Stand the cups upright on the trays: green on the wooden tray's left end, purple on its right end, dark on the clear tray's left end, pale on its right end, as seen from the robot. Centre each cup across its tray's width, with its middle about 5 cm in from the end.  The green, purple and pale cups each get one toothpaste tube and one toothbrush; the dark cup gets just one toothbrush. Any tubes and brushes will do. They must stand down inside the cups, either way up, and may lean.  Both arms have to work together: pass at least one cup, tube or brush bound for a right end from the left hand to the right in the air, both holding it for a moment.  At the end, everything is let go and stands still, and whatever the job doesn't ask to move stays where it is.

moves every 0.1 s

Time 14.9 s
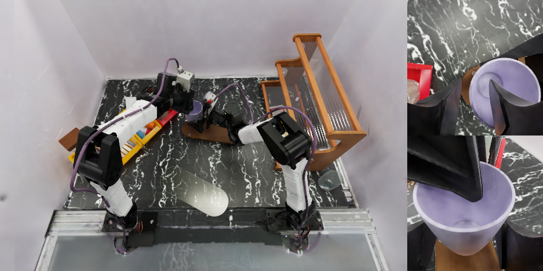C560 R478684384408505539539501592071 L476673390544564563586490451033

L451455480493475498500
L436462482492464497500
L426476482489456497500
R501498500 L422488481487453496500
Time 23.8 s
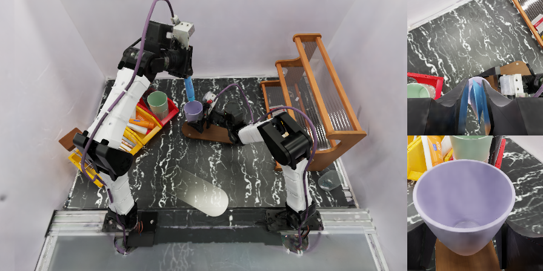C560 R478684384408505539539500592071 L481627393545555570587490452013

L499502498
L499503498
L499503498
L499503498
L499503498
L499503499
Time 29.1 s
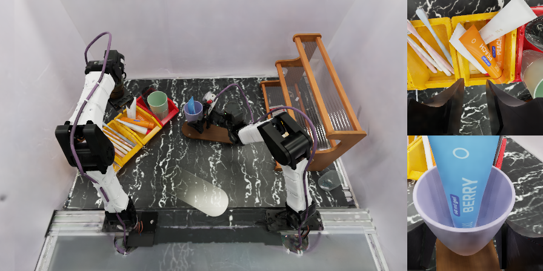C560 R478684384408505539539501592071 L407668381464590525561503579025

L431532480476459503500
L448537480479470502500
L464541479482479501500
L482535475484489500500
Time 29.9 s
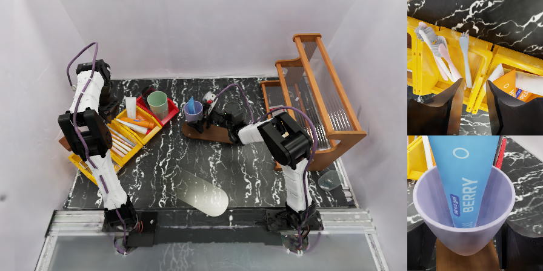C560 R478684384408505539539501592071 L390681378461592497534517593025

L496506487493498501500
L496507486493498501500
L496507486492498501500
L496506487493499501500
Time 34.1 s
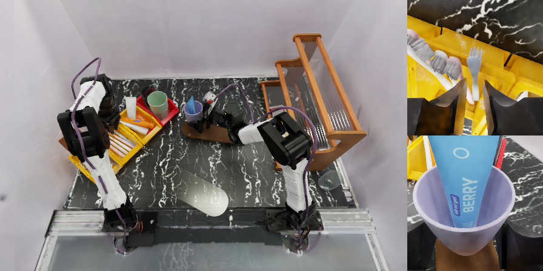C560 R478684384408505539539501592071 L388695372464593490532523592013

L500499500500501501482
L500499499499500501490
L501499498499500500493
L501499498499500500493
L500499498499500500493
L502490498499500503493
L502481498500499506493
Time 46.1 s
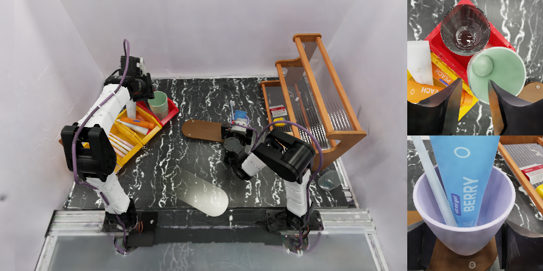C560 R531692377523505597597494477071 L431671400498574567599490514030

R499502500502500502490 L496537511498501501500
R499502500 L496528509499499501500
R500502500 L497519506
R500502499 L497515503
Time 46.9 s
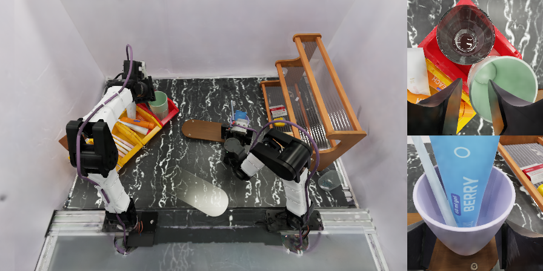C560 R530692377524503597597496476071 L431677403498574567599490514030

R500502499 L496514499
R500502499 L497509500
R500502499 L497502500
R500502499 L499498501
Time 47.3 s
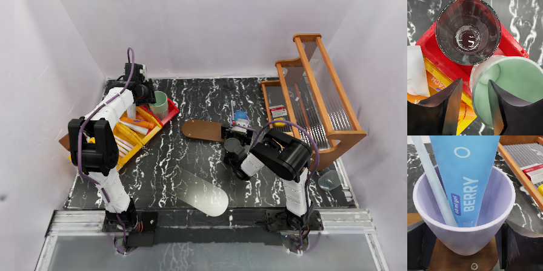C560 R530692377524503597597496476071 L430680403498576565598491514030

R500502499 L499497501
R500502499 L500498500
R500502499
R500502499
R501502499
R501502499
R501502499
R501502499
R501502499
R501502499
R501502499
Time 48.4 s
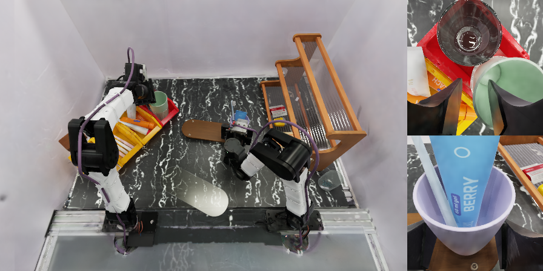C560 R530692377524503597597496476071 L430680403497575566599491515030

R501502499
R501502499
hold
hold
R501502499499500499520 L500499500500500500469
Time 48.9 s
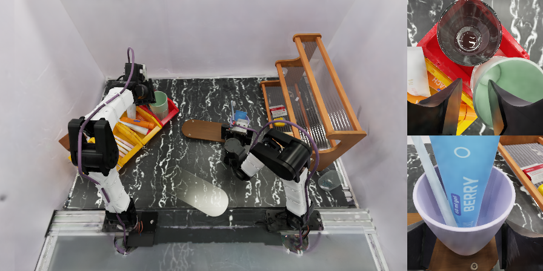C560 R530692377524503597597496476071 L430680403497575566599491515025

R501501499499500499520 L500499499500500500469
R500501499499500499519 L500499499500500500481
R500500501 L502499499500501499494
R499498502 L502499499500501499494
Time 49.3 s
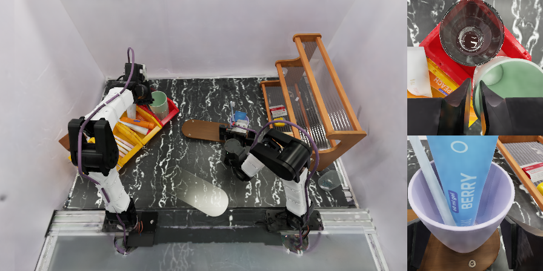C560 R531693376523504597597494477090 L430680403496575566599492515006

R499497502 L502499500500501499494
R499497502 L502499500
R498494492502501502500 L501489498
R497490482502502502500 L501480496499500500494
R494489464501503501500 L501468494497500500494
R496487450500505500500 L501457492497500500494
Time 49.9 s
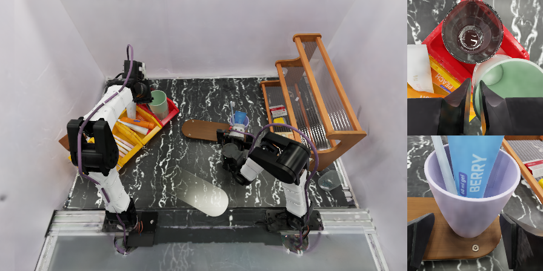C560 R527694370521505598598491480090 L430676402496577564599492515006

R501469450500505499500 L501444493
R508456456499505497500 L501438491497500500494
R517434475499505497500 L515437490499504500494
R522421488499504497500 L529442490500508500494
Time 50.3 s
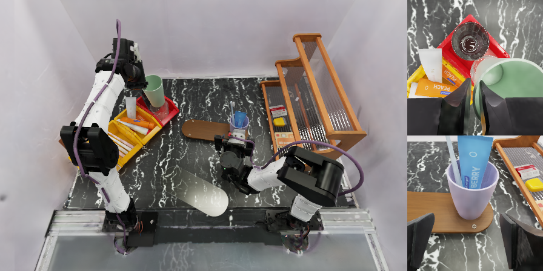C560 R526678358519505598598493482090 L430653402497573568599491514006

R526418495498503496500 L550472482499514500494
R524417499497502495500 L570493476498519500494
R525422502495496494500 L581512471498523500494
R526428502493491492500 L583511468501524499494
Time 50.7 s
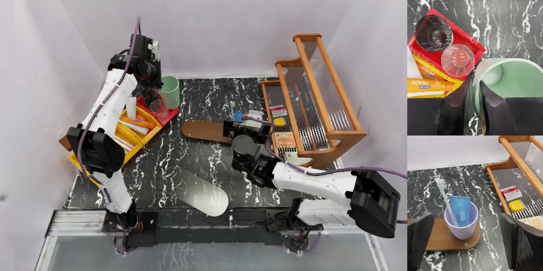C560 R532650357518503598598498482090 L451652396509576564600492495006

R529436502491481492500 L568514474505521498494
R529441502490474493500 L556517483508519497494
R531447501489466495500 L534527493507513497494
R529452498489460496500 L520532501506508498494
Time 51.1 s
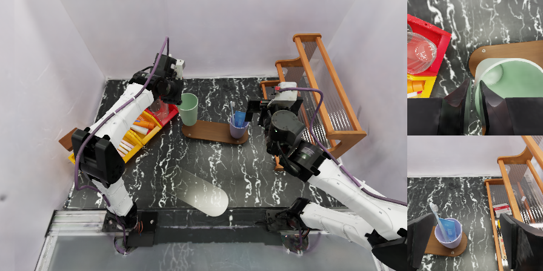C560 R546628360502507600600497498090 L468664386522578559597491476006

R530460500489458497500 L509526507505504498494
R528465500489457498500 L505517509505502499494
R524471502490460499500 L503502511507501498494
R524468502492463500500 L504496510506501498494
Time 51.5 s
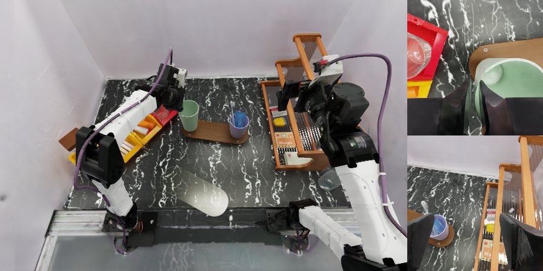C560 R563617363480516597598498520090 L468672386522578558596492475006

R517470502496469501500 L504495507505500498494
R506475500499474502500 L504493506505500498494
R489487495500478501500 L503493506504500498494
R485485491503484500500 L503494505504500498494
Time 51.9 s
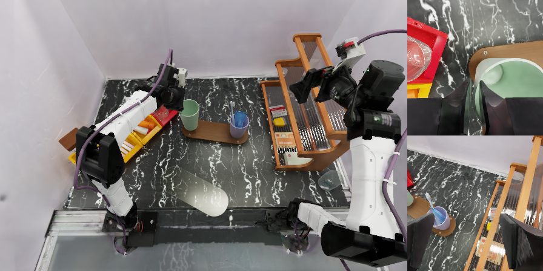C560 R569614367461523589592504539090 L468671387523577560596492474006

R491482493505491499500 L502495504503500499494
R495484495506495498500 L502496502
R499485497506498498500 L501496501
R500485498506499498500 L500497500
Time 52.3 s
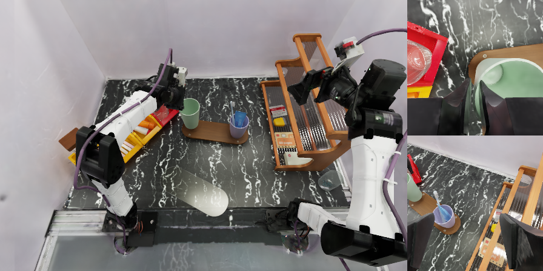C560 R567614365456522587590504544090 L469671388523576561596491474006

R501485498505500498500 L499497499
R502486498505500498500 L500498499
R501490499504500499500
R501497500
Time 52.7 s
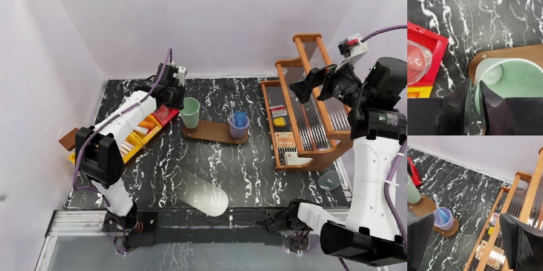C560 R567610365456519588590501545090 L469670388523575562596491474006

hold
hold
R500502500
R500503500
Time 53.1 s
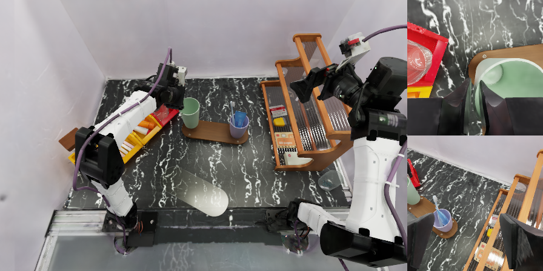C560 R567609365456518588589500545090 L469670388523575562596491474006

R500504500
R500505501
R500505501
R501505501
R500505501
R501504501
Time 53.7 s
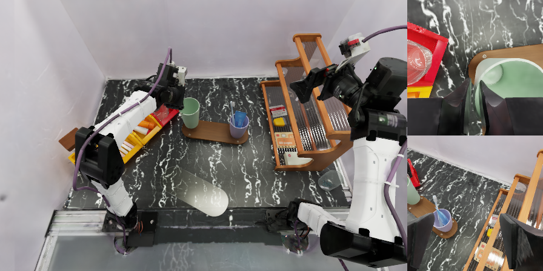C560 R567609365456518588589500545090 L469670388523575562596491474006

R500503500
hold
hold
hold
L499511502499500501494
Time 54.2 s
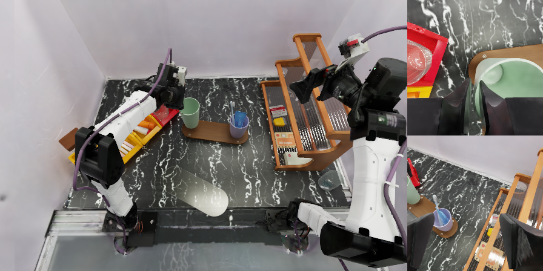C560 R567610365456518588589500545090 L469670388523575562596491474006

L498520503499499503494
L499527502498499503494
L501529503499500503494
L502525504
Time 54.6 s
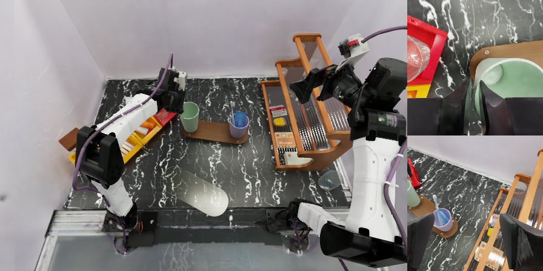C560 R567610365456518588589500545090 L468676386522577560596492475006

L503522504499501502494
L504515505
L504511506
L503511505
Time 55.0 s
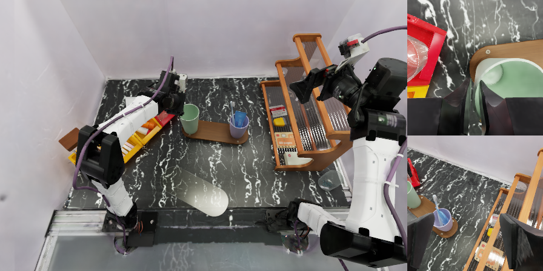C560 R567610365456518588589500545090 L468678386522577559596492475006

L503510505
L503510505500501502528
L502509504500500502528
L501508502499500502525
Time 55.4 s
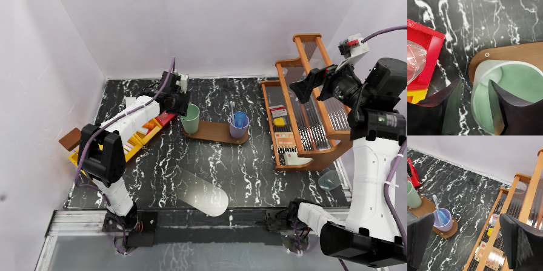C560 R567610365456518588589500545090 L469680387522577559596493474032

L499505501
L498501500
L498498500
L498497500
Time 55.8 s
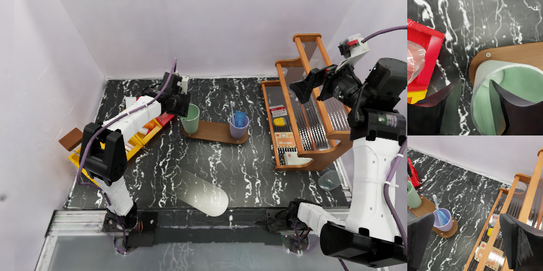C560 R567610365456518588589500545090 L469681388521578559596494474033

L497485494
L496472489
L492455481499500500500
L490439476499500500500
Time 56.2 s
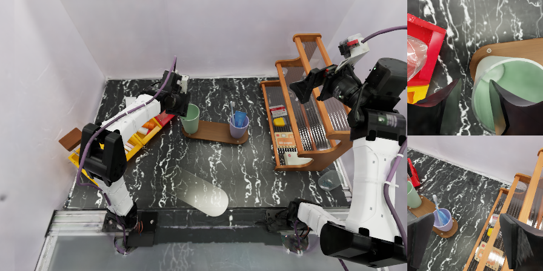C560 R567610365456518588589500545090 L468678386520580557596494474033

L476429488503499502500
L462429502505498505500
L448459518507496507500
L437489528508493510500
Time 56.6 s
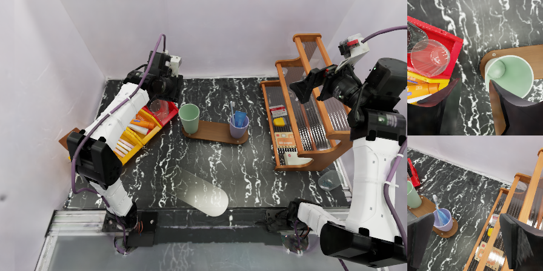C560 R567610365456518588590500545090 L460658389517574565597499476033

L445526523504494510500
L462543518503495509500
L482547513502498506500
L493542513502500503500
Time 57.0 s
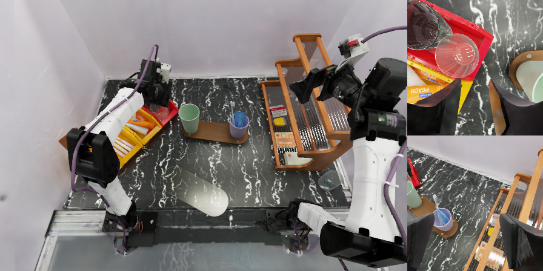C560 R567610365456518588590500545090 L449671393507576564598507480033

L498530514
L501523512502500500500
L500513508
L499507506
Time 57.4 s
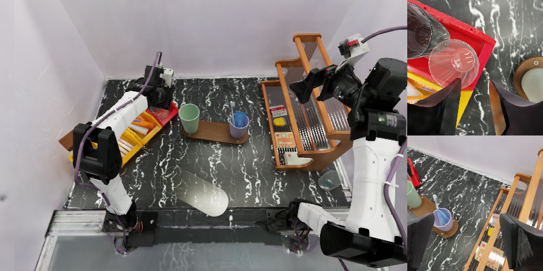C560 R567610365456518588590500545090 L449677395507575565597508479033

L498505502
L498505501
L498506500
L498506499
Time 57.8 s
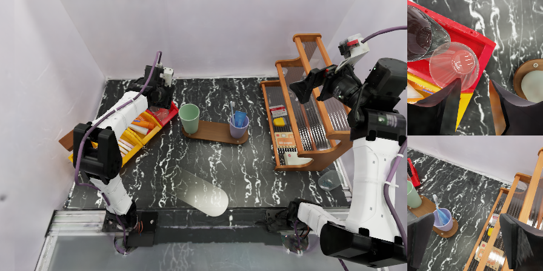C560 R567610365456518588590500545090 L449677396508574566598508479033

L498506499
L497504499
L498502500
hold
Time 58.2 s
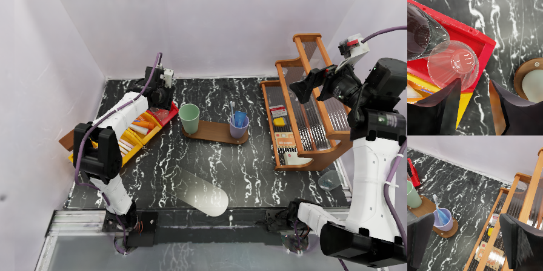C560 R567610365456518588590500545090 L449678396507575566598508479033

hold
hold
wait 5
L501506504
L502511508501501499500
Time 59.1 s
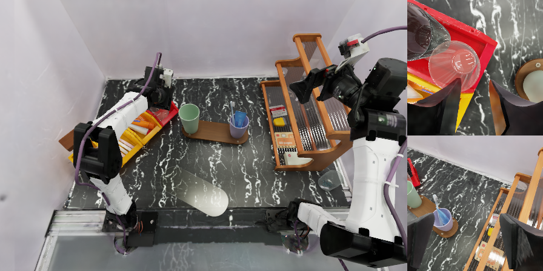C560 R567610365456518588590500545090 L449678396507575566598508480033

L503521512
L503527514
L504527514
L505525514
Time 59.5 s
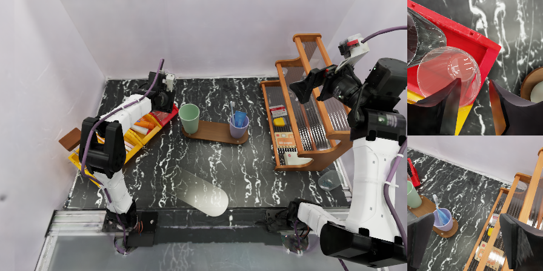C560 R567610365456518588590500545090 L449688399506576564598508480033

L504517512502501499500
L503510510
L502503508
L502498505
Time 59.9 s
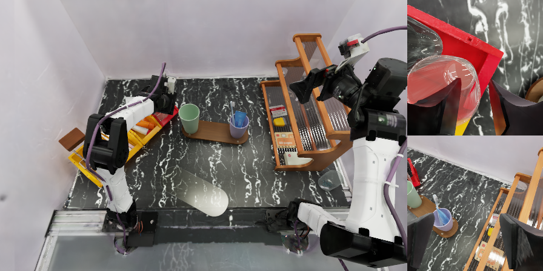C560 R567610365456518588590500545090 L449693401506576565598508481033

L502497503
L502498502
L502498501
L502498501
L502499500
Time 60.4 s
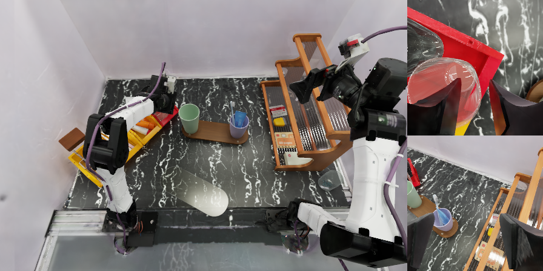C560 R567610365456518588590500545090 L449693402507575566598509481033

L502499500
hold
hold
hold
hold
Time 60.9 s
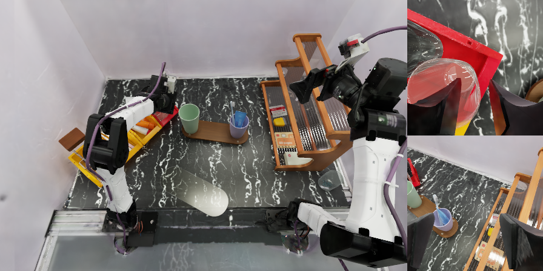C560 R567610365456518588590500545090 L449693402507575566598508480033

hold
L500499500499500501466
L500499500499500501466
L500499500499500501479
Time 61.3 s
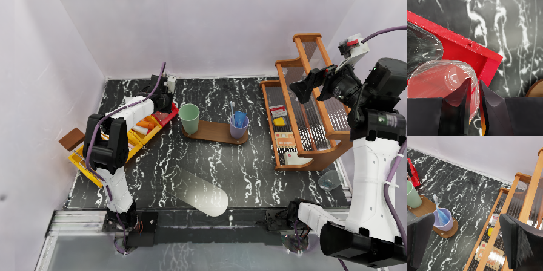C560 R567610365456518588590500545090 L449692402508575566597508479006

L500500499499500500495
L500500499499500500495
L500500499499500500495
L500489498
L500477497
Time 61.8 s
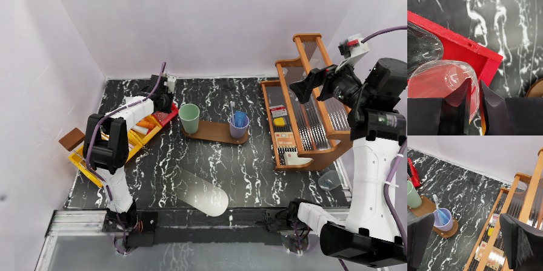C560 R567610365456518588590500545090 L449692401507576565597508479006

L499465495498499500495
L499454495499499500495
L499439494500500500495
L499427494
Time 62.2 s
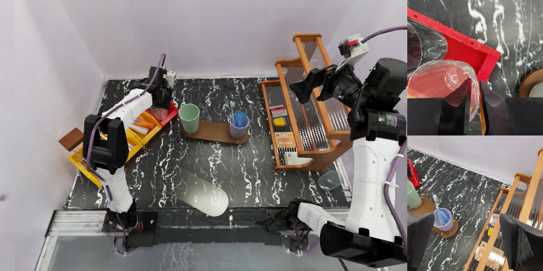C560 R567610365456518588590500545090 L449683401507579561597508478006

L506425478503507499495
L512429460503513498495
L514442434503520498495
L515452421504525498495
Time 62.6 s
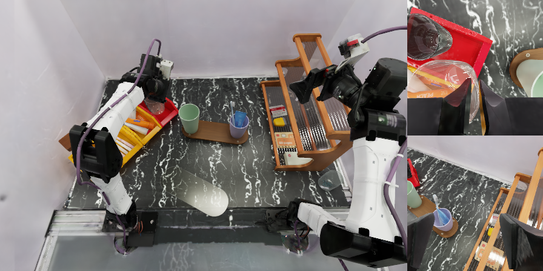C560 R567610365456518588590500545090 L450666391513577562595508470006

L521468410502528499495
L526479409502529499495
L532488413502528499495
L534494414501528499495
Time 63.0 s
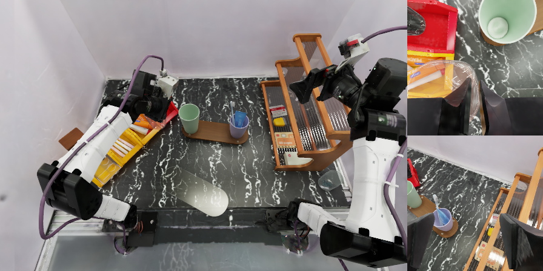C560 R567610365456518588590500545090 L457659364529577557584507446006

L535496417501526499495
L535496420501524499495
L536498422502523499495
L537499423502523499495
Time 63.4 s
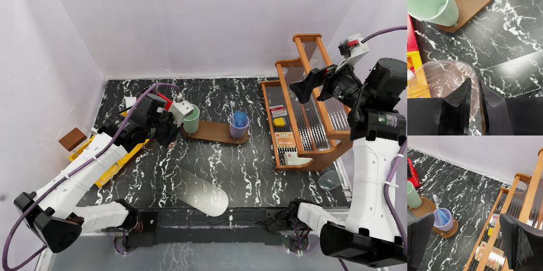C560 R567610365456518588590500545090 L470657338545576547565507425006

L540501427502522497495
L543502431503521496495
L548510435503521496495
L553517438503521496495
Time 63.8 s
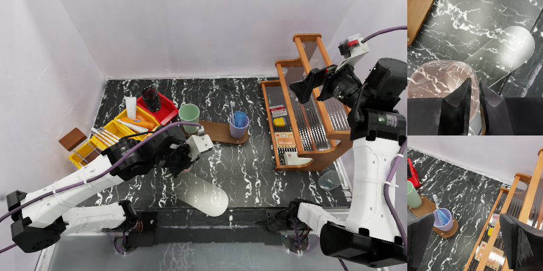C560 R567610365456518588590500545090 L485660314557576531539507408006

L556525446503521495495
L559530452503520493495
L556536461502518493495
L552537465502517493495
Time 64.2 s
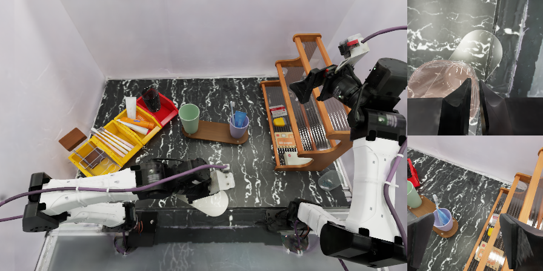C560 R567610365456518588590500545090 L499673296561578515515507401006

L542533476501512493495
L533529484501509493495
L522522493501505493495
L515517497502503494495
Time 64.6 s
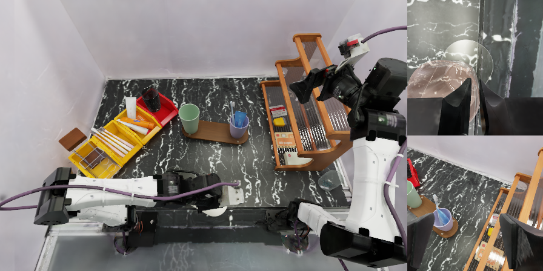C560 R567610365456518588590500545090 L505684292561579510508507401006

L512507499502502493495
L511501498502502494495
L510497498502502494495
L508497498501502495495
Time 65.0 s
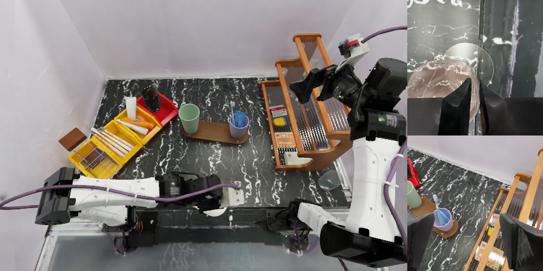C560 R567610365456518588590500545090 L506686292562577510508507401006

L507498498501502495495
L506498497501502496495
L505498498501502496495
L504497498501501497495
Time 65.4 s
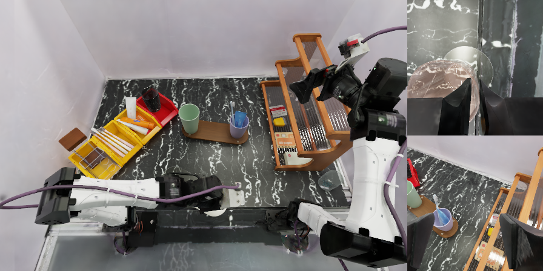C560 R567610365456518588590500545090 L507686292564576510507508401006

L503497499
L501498499
hold
hold
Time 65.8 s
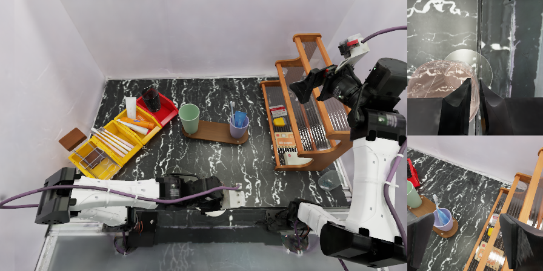C560 R567610365456518588590500545090 L508686291565575510506508401006

hold
L499498501
L499498501
hold
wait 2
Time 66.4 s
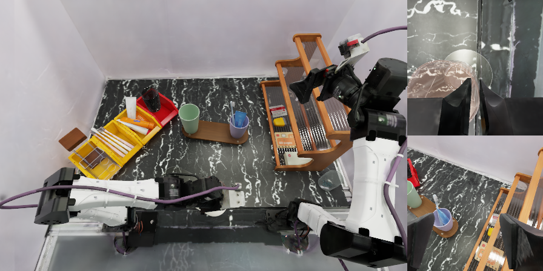C560 R567610365456518588590500545090 L508685291566575510506508401006

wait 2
L501506500499499501495
L503512499498499500495
L503521498497499502495
L503529497497499503495
L503529497497500504495
